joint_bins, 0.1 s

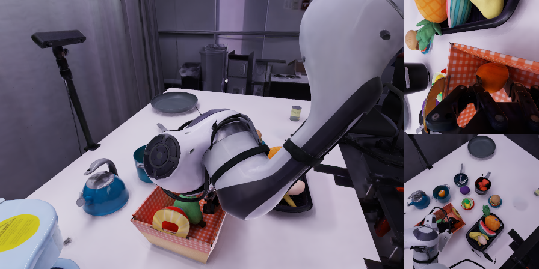R joints 29 53 -16 -90 -28 119 31, 606 30 41, -13 -66 -74, -13 75 -65, 40. Camera 505 507 494, 26 -83 -50, -95 -30 -1

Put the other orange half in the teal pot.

128 128 128 128 128 128 128 1
